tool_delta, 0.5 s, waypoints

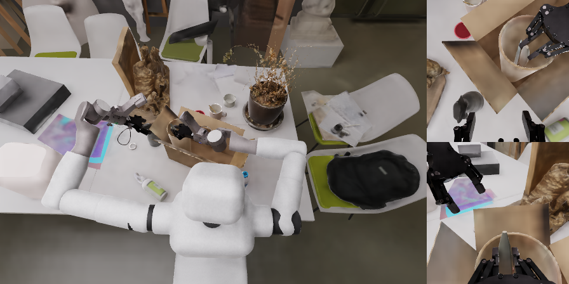R -181 925 598, -81 36 46, 49 -1 87, 19. L -312 899 594, 49 83 27, 48 1 -88, 70. Camera 1215, 1 87 49, 100 -1 0

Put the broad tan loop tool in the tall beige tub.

R492500509501488501515 L500500500500500500501
